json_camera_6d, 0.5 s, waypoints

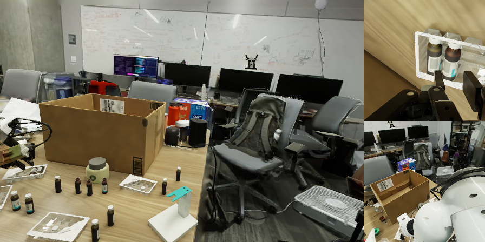R -583 164 677, -2 65 76, -87 36 -34, 22. Camera 449, 9 -96 -27
{"arm": {"position": [-0.583, 0.164, 0.677], "rotation": [0.497, 0.666, -0.557, -0.868, 0.364, -0.338], "gripper": 0.022}}

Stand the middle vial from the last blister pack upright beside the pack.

{"arm": {"position": [-0.588, 0.199, 0.698], "rotation": [0.507, 0.661, -0.554, -0.862, 0.372, -0.345], "gripper": 0.023}}
